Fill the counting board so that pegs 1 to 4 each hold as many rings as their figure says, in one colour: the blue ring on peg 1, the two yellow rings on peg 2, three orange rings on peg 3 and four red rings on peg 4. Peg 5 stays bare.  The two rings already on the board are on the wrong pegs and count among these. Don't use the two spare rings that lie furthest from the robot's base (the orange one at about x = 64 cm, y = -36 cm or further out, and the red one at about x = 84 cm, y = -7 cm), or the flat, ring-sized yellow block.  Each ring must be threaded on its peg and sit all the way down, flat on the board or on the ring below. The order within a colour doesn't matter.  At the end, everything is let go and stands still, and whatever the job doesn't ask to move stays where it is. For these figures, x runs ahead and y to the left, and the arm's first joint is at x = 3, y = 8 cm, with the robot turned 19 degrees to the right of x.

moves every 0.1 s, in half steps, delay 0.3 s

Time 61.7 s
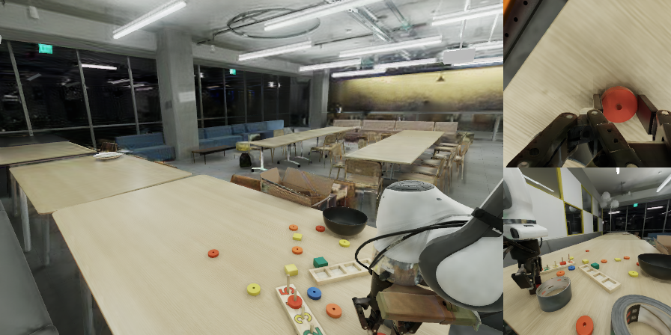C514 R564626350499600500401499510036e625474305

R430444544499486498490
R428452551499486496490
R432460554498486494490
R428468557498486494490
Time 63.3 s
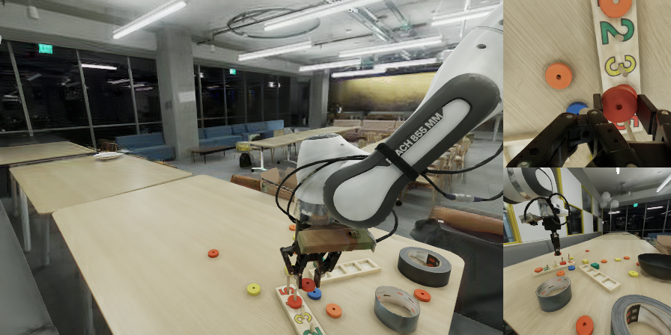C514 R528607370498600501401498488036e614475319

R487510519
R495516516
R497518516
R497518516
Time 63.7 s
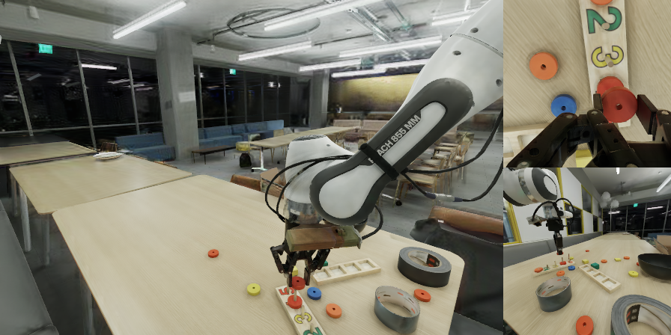C514 R523608373498600500401498485036e610477325

R495512516
R493506517
R491502518
R491500518
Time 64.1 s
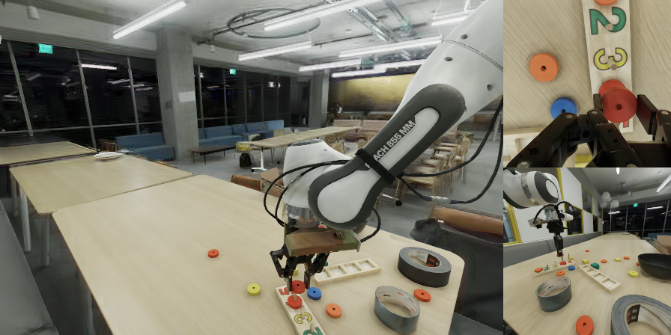C514 R523611372500600499401499483036e609477327

R492500515
R494502508
R494502502
R497500497
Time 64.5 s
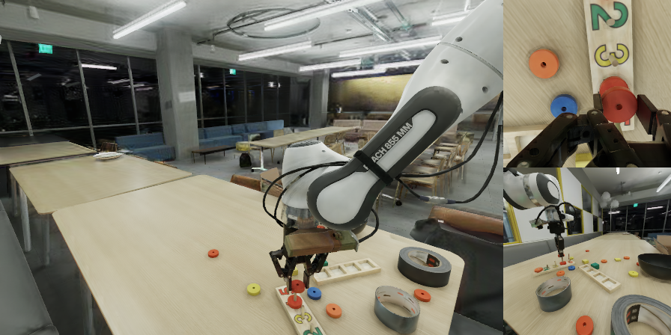C514 R523611374500600500401500483036e608478328

R499500496
hold
hold
hold
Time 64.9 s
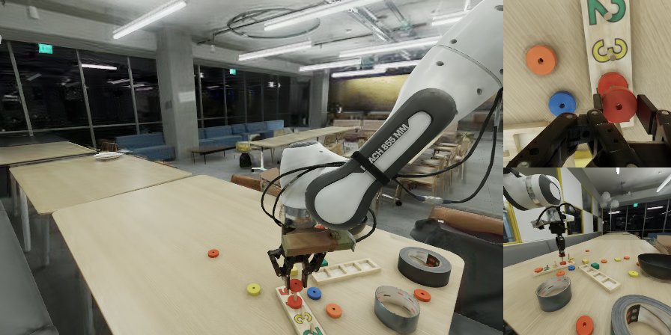C514 R522612375500600500401500484036e608478329

hold
R502502499
R503508497
R503508497
R503508497
R501506497
R501504497
hold
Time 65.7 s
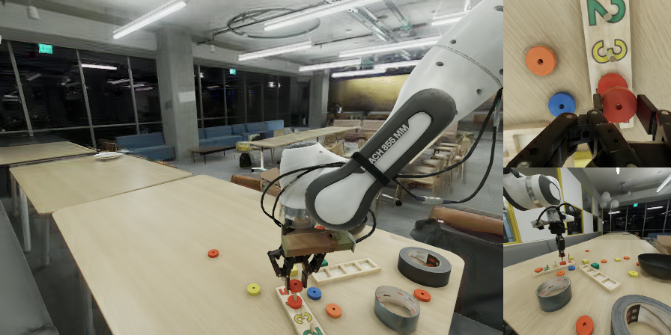C514 R522612375501600500401501484036e608478329

hold
hold
hold
hold
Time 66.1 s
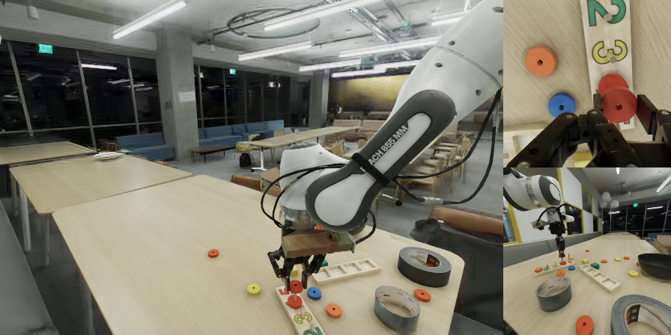C514 R522613375501600500401500484036e607478329

hold
R500500500
R500502500
R500504500
R500508500
R500510500
R499512498
R499516498
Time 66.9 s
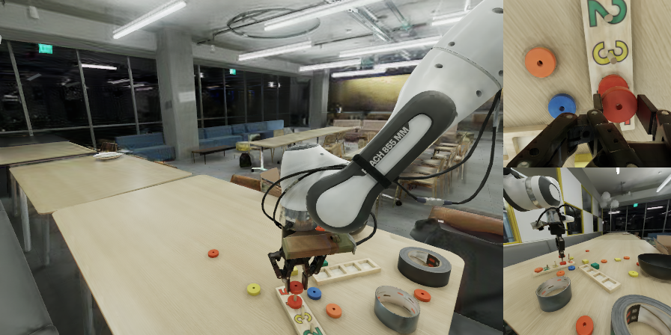C514 R522613374500600500401500484036e607478329

R501520497
R499516498
R500518500
R500518500
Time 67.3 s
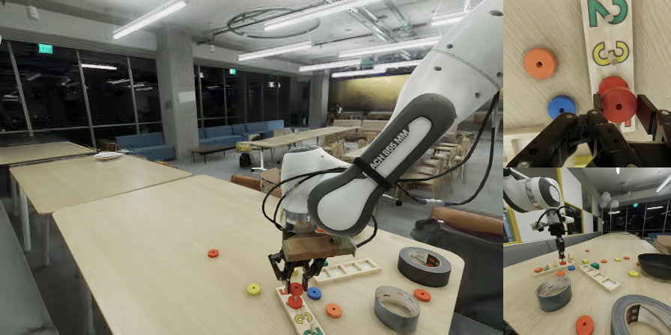C514 R522614374500600500401500484036e607479330

R500518500
R501520502
R501522502
R501520502
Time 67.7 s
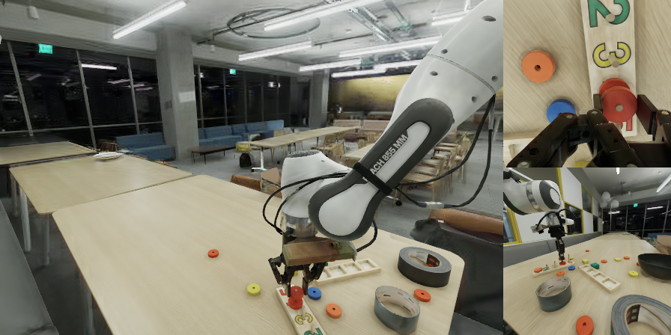C514 R522617374500600500401500484036e606479331

R501522504
R501522504
R501522504
R501522504
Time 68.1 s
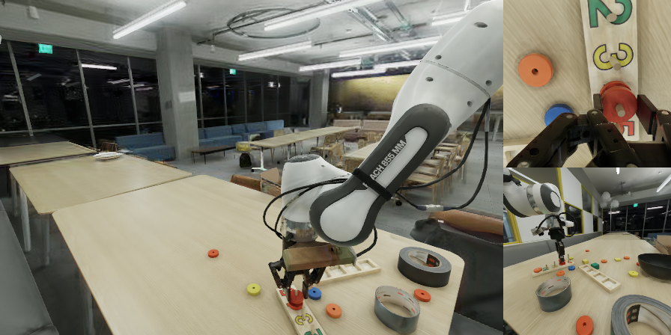C514 R522619373500600500401500484036e605480332

R499522504
R501524504
R501530504
R500500500500500500490
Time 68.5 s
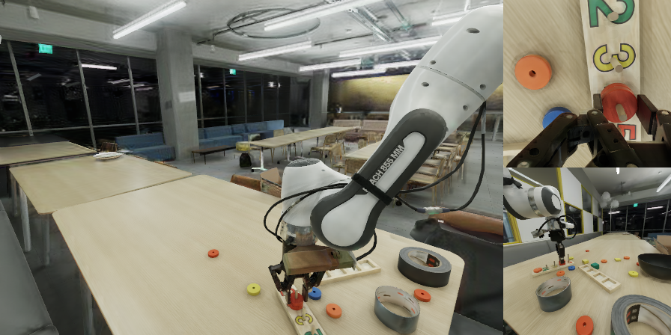C514 R522621374500600501401500484036e604481334

hold
hold
hold
R500500500500500500517
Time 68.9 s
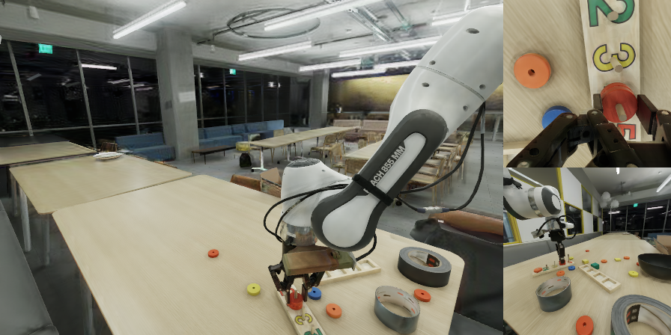C514 R522621374500600501401500484036e604481334

R500500500500500500517
R500500500500500500517
R500500500500500500510
hold
hold
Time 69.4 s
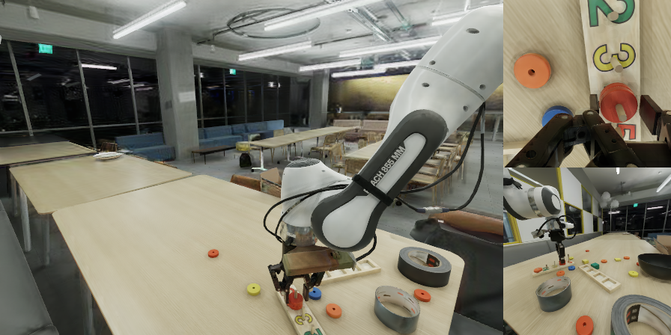C514 R522621374500600501401500484047e604481334

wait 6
R500468500
R500438500
R527426506
R558426510499500498500
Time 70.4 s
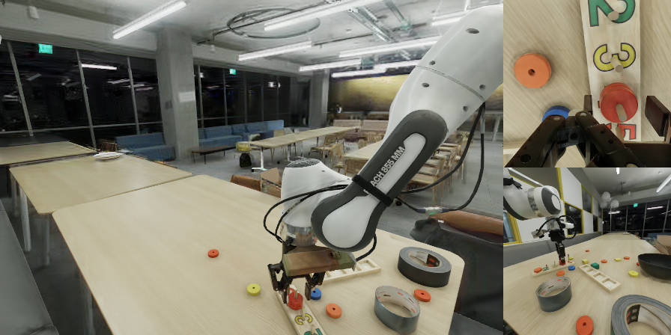C514 R522621374500600501401500484053e604480333

R586434512
R581456509
R591466508498498494526
R597474506498500494526
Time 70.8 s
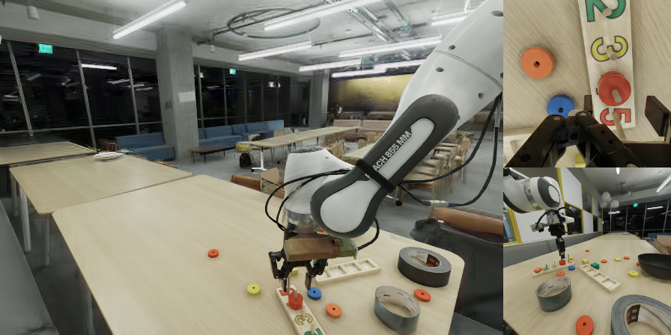C514 R523613375497600501401498486053e608478328

R608474508498500494523
R588478505498498494514
R592478503498498494505
R597480501
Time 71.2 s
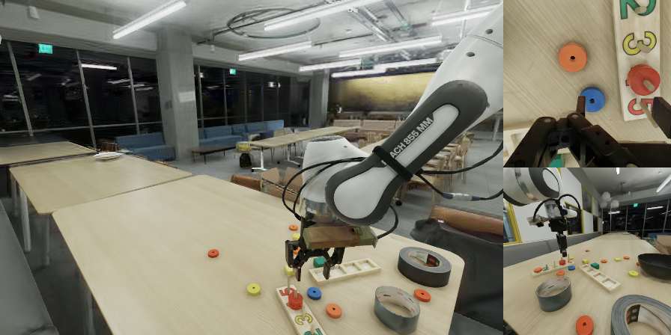C514 R534609377497600502401498488069e615475321

R608480502496500495500
R589482500
R590484500
R594486498499500496500
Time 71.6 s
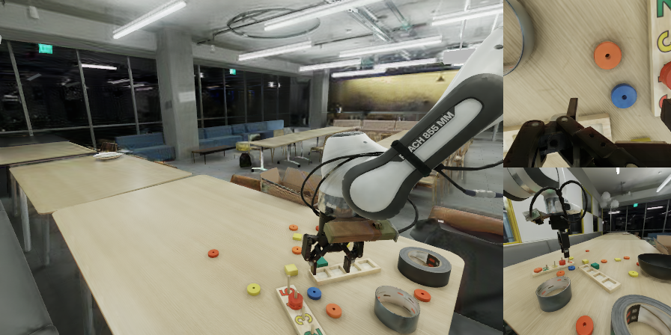C514 R545607379498600502401498489078e621474315

R606488501
R586488499
R588490498
R592492497497500497500
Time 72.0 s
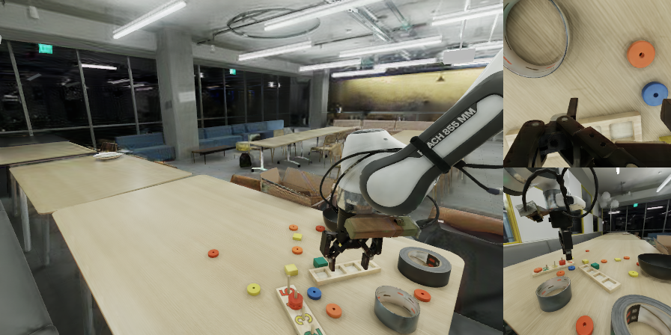C514 R557606380499600502400499491078e626474309

R605496499
R585494497
R587498496
R592502497497498497500
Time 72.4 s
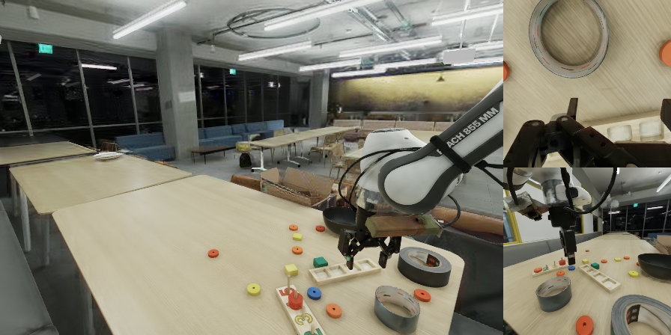C514 R569606381499600502400499493078e631474304

R605506499497500497500
R586504499
R586510499
R590518500500498494500
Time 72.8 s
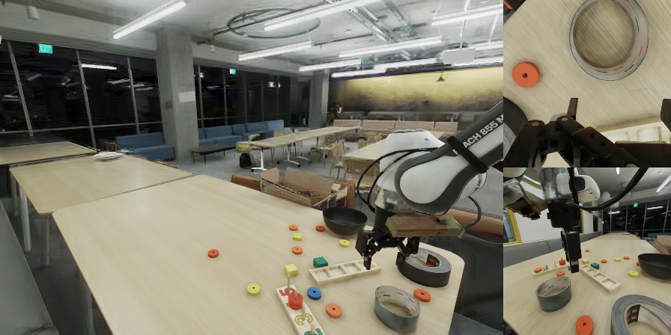C514 R580607382498600501400498495078e635475299

R602526502500498494500
R582520505503498495500
R573532505
R565540504503496495500
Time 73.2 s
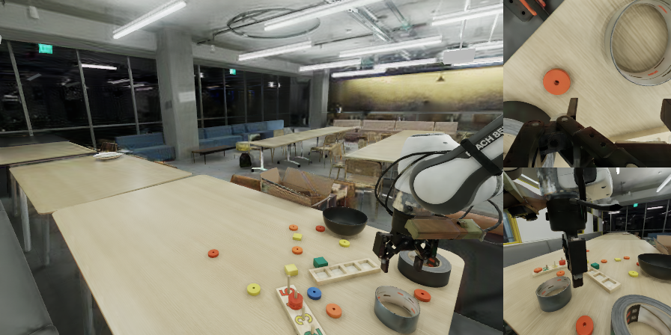C514 R591610381498600499400498497078e637475296

R565548504503496495500
R560548503
R546538506
R534536508499496496500
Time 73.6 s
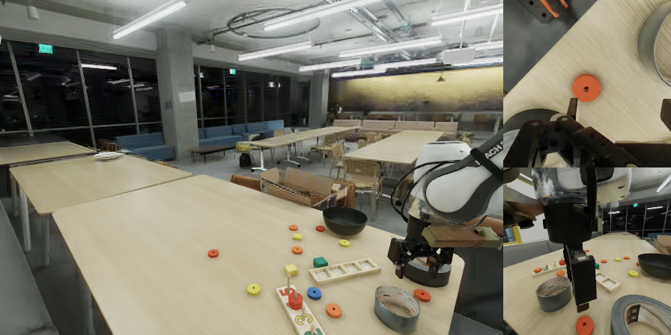C514 R599613381498600500400498499078e637476295

R524534509501496496500
R519534506501494496500
R515534506501494496500
R510530505501494497500
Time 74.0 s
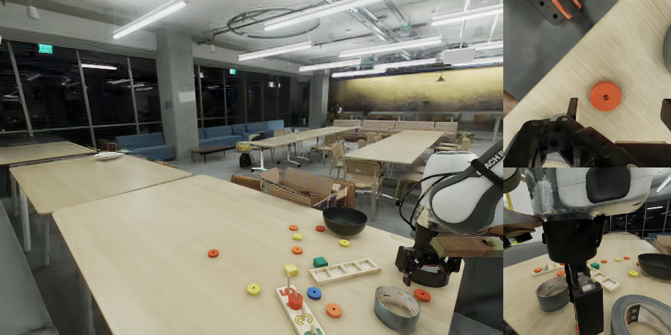C514 R605619381498600500400498500078e636475299

R507528502
R505528503
R505526503
R504520501
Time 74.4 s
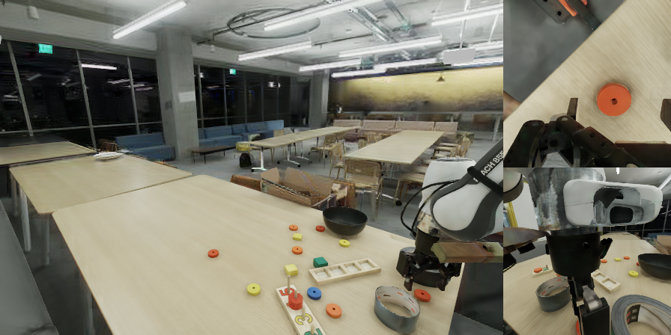C514 R606623381499600500400499498078e635474306

R503514501
R503508503e490500514
R504504505e484498508
R504502505e476498504
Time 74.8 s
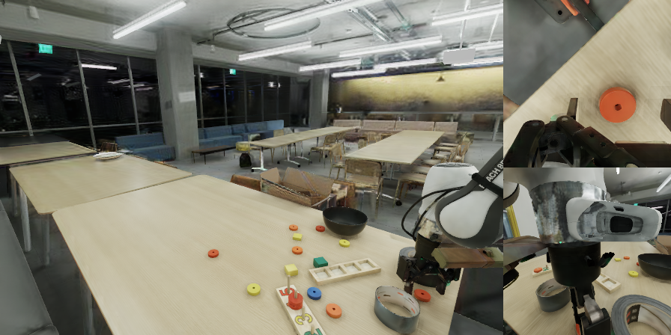C514 R607626381498600499400498497078e637474311

R506502506e473498502
R506502506e473498501
R504502505e473498501
R504500505e473498501
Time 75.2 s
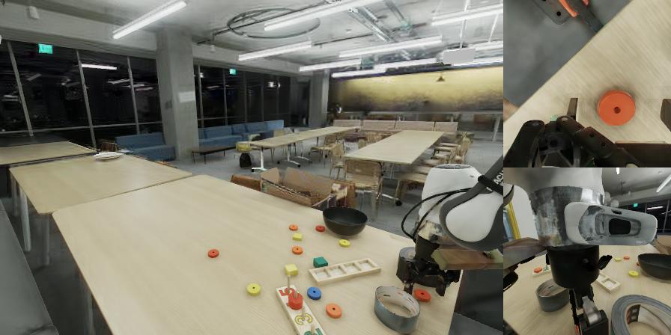C514 R606627381499600500400499497078e639474313

R502500506e474498498
R502498506e476498497
Re475498496
hold
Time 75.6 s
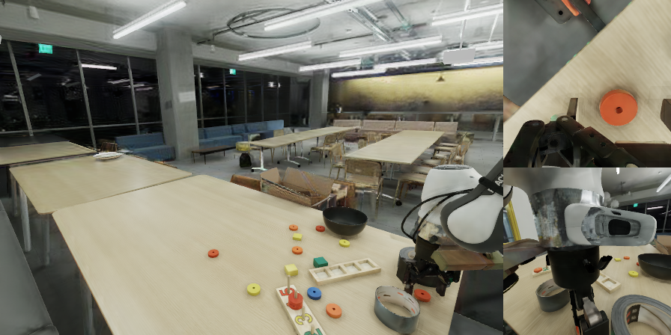C514 R607627381499600500400499497078e638474313

R506500498
R506500498e487498494
R503500497e487498494
R499498496e485498492
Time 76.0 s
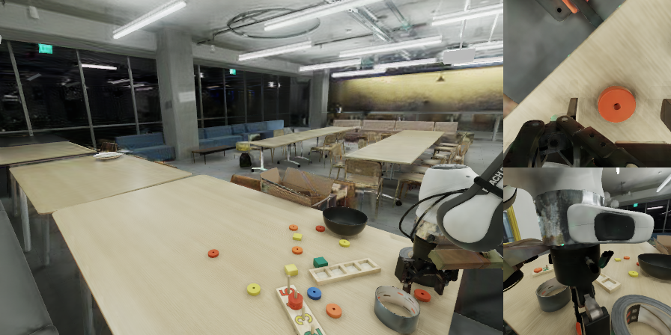C514 R606627382500600500400500498078e637474314

R497498497e482498491
R497498497e482498491
R497498497e482498491
Re482498489
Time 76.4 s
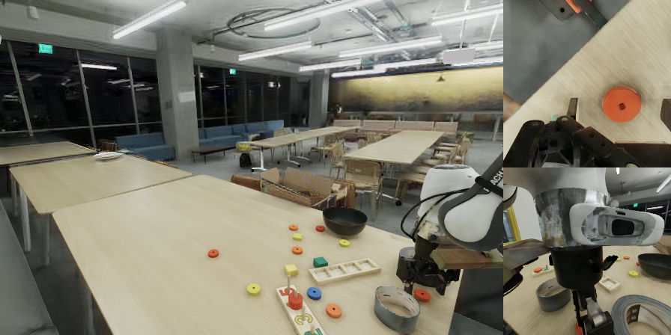C514 R607627382500600500400500498078e637474314

Re480498490
Re480498490
Re480498490
Re478498490
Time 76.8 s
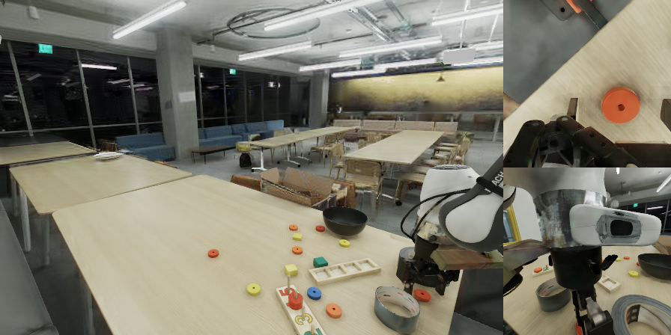C514 R607627382500600500400500496078e638474314

Re478498490
R501500496e479498492
R501500496e477498493
R501500496e477498493
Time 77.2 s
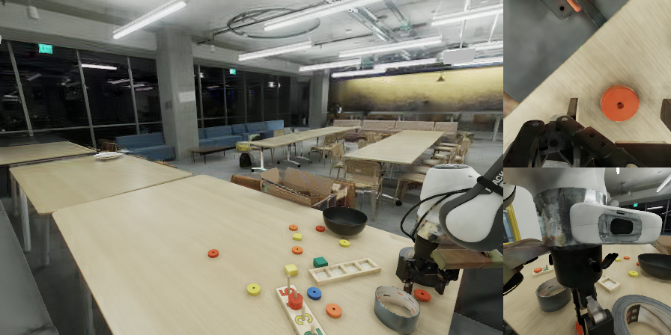C514 R607627382500600500400500496078e638474314

R501500496499502498460
R501500496500502500460
R501500497500502500460
R502500499500502500460
R502500499500500500460
R500500500500500500460
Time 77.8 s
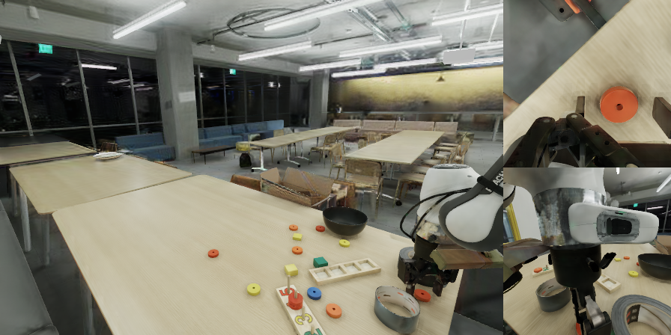C514 R607627382500600500400500497061e638474314

R500500500500500500463
R500502500500500500465
R497502499500500500465
R497500499500500500465
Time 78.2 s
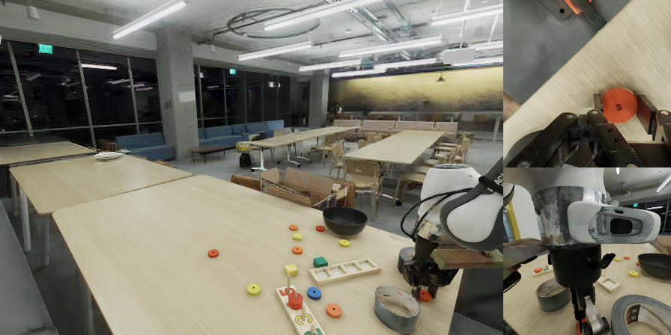C514 R607627382500600500400500497035e639474313

hold
hold
hold
hold
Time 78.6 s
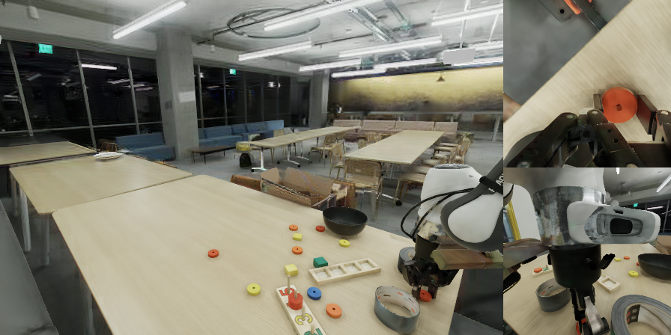C514 R607627381500600500400500498035e639474313

R500482500
R500464500
R475426502500498500490
R447392507503496501490
R410382507505494503490
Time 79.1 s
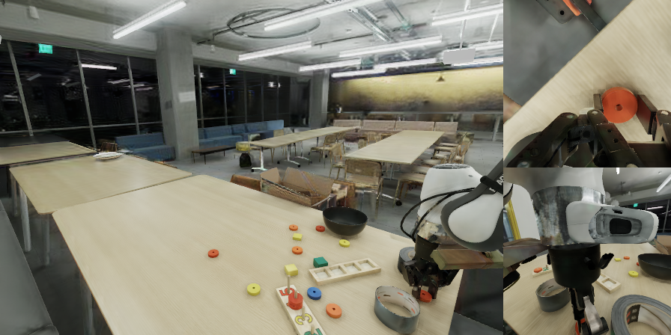C514 R607626381500600499400500498035e640474312

R381384504503494503490
R377412497
R385440496499496503490
R394460497
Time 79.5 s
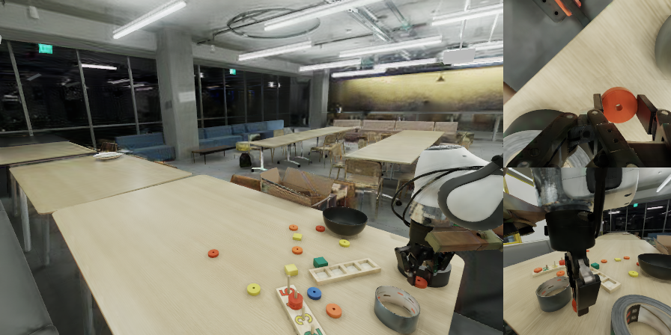C514 R600614381501600500400501495035e647476302

R422478501
R420486501497498499490
R412490502
R399490500495498497490
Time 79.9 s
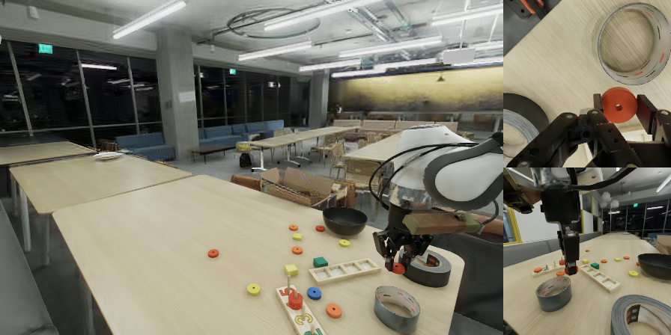C514 R584604380499600501400499492035e651477300

R414496501
R412500502495498497490
R406504502495498497490
R394504499
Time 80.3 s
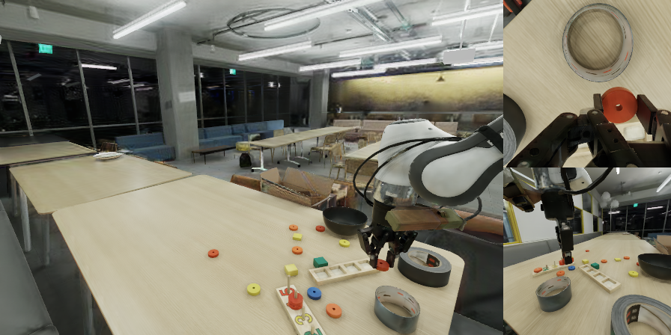C514 R574601379499600502400499491035e647476304

R410506500
R405510500496498499490
R400514497496496499490
R389514495
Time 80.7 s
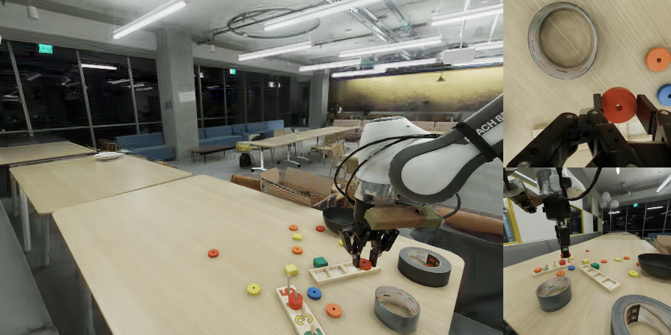C514 R564600378499600502401500490035e642475308

R406516497
R402522497
R398526496496498499490
R384528494
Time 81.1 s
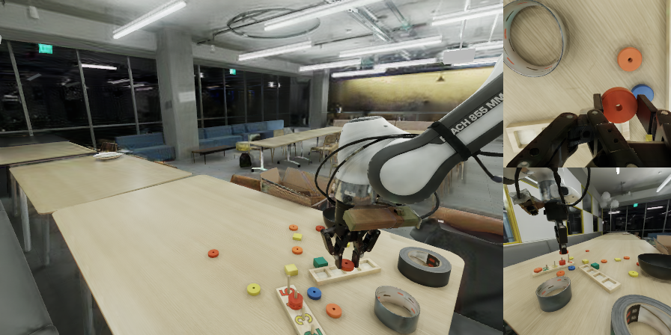C514 R552600377500600502401500488035e633474313

R401526495496498501490
R405534494494498502490
R411538494495498504490
R413538493495498504490
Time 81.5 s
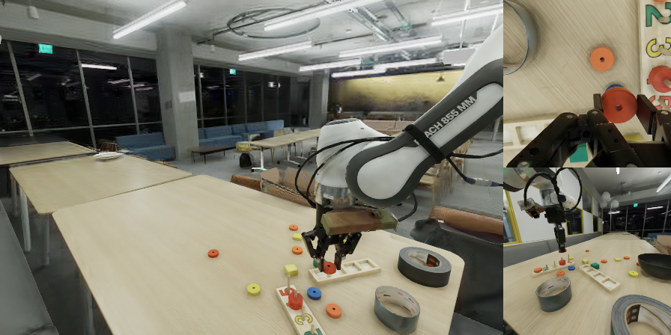C514 R540601376501600502401501486035e625474317

R418536494495498504490
R426534493
R433532495497500505490
R444528497497500505490
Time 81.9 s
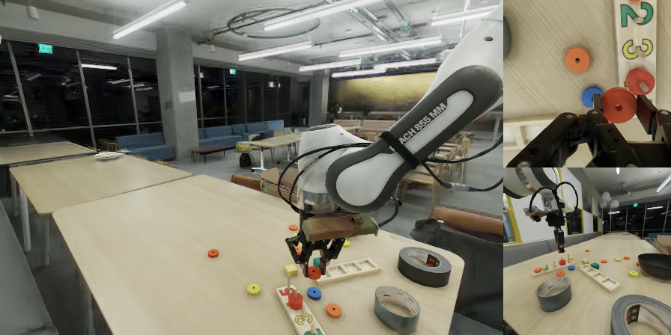C514 R532603375502600501401502485035e617475321

R455528498497500505490
R463530497497500505490
R468534498498500507490
R470536497498500507490
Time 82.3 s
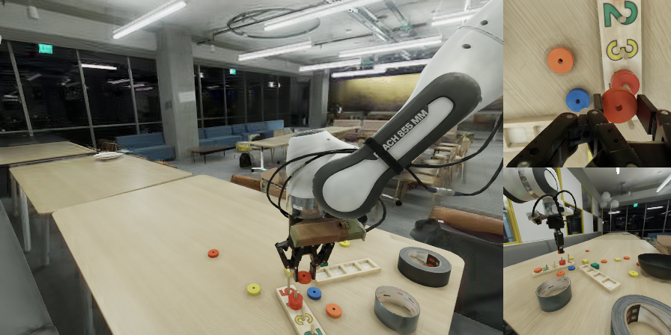C514 R527606374503600501401503484035e612476323

R472538497497500505490
R473532496497500505490
R473526496497500505490
R473520496498502507490
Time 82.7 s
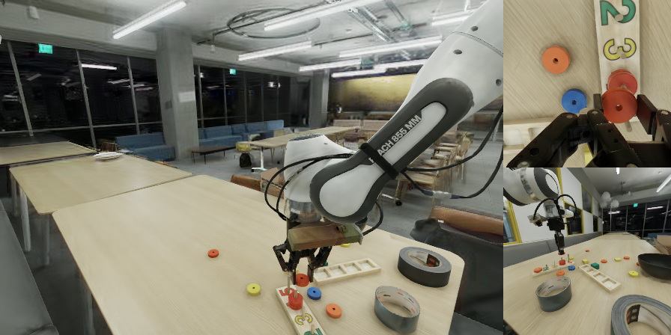C514 R526608374503600501401503484035e610477324

R473516496498502507490
R473516496498500507490
R475516496497500505490
R480516496
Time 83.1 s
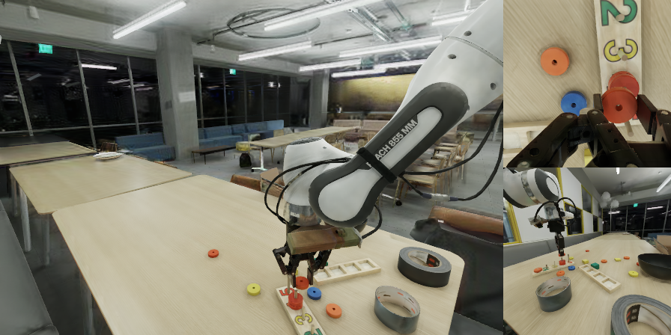C514 R525610374503600501401503484035e609477325

R485512499
R491506503
R496500506
R499498504
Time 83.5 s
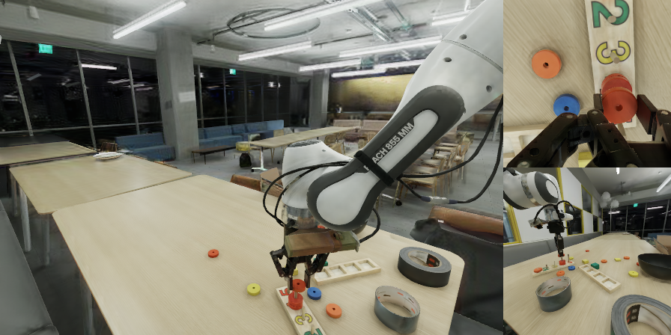C514 R523611373501600501401501485035e608478326

R503496503
R504498501
R504498499
R504498499
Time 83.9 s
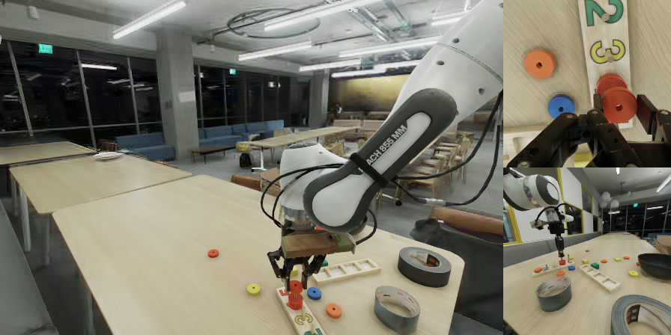C514 R522612374500600500401500485035e606478326

R504498499
R504498499
R504498499
R503498497
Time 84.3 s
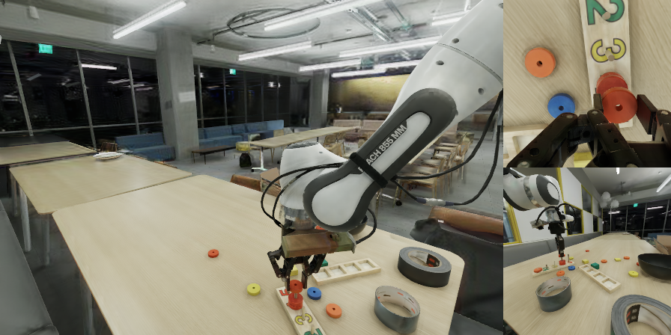C514 R522612374500600500401500484035e606478326

R503498497
R503498497
R504498499
R504498499
R504498499
R504498499
R503502497
R504506494
R504506494
R504506494
R503504495
R501504497
R501504497
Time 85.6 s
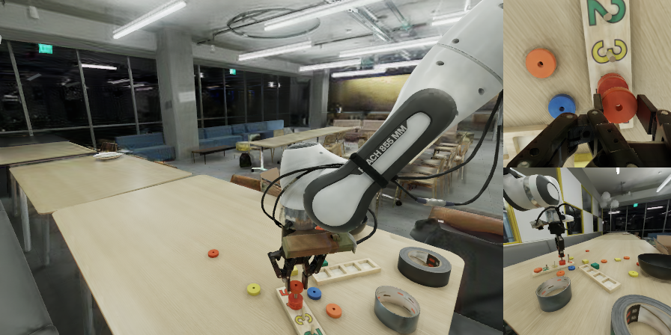C514 R522612374500600500401500484035e606478326

R501504497
hold
hold
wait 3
R496502501
